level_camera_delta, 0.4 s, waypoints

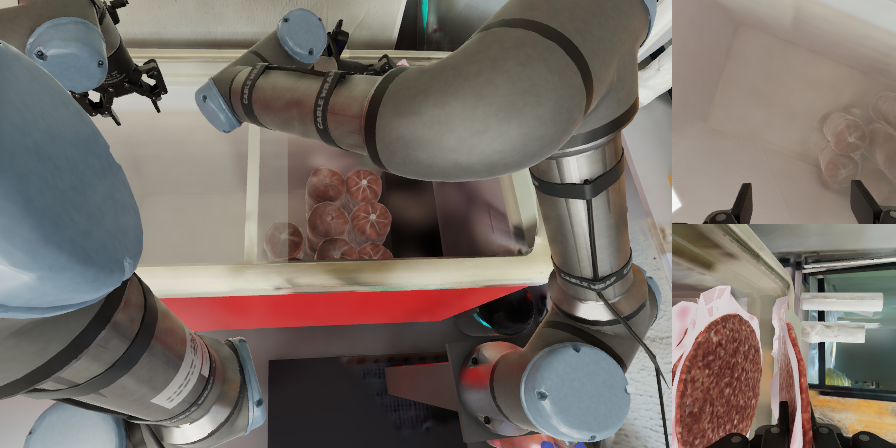R 193 650 558, 94 28 17, 27 -96 5, 12. L -324 635 451, -1 100 -1, 90 1 44, 70. Camera 722, 7 93 36, 100 -7 0

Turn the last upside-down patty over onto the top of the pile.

R506501505500500500500 L500500500500500500499
